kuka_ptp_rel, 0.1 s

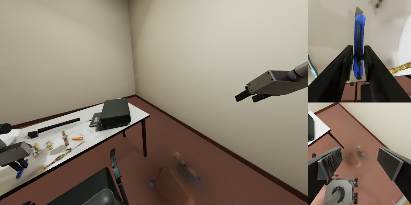R joints 81 10 -26 -102 95 95 48, 545 -442 461, 65 3 -76, 0 -100 -4, 72. L joints 4 0 35 -70 -126 47 -16, 488 800 32, 6 4 -100, 56 -83 0, 19. Base. Camera 121 0 648, 90 0 -44, 0 -100 0

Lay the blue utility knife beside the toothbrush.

R: GRIP(71.2)
L: PTP_REL {A1 0.33, A2 0.64, A3 0.72, A4 0.46, A5 -1.19, A6 -0.70, A7 0.69}
L: GRIP(0.0)
